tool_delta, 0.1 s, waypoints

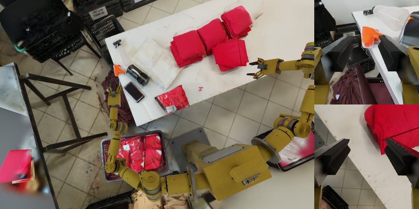R 610 1129 428, -21 94 29, 20 -25 95, 58. L -332 1318 408, -8 34 94, 100 0 9, 41. Camera 1378, -1 99 17, 100 1 0

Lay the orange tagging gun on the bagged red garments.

R499500501500500500502 L495501510500500500502
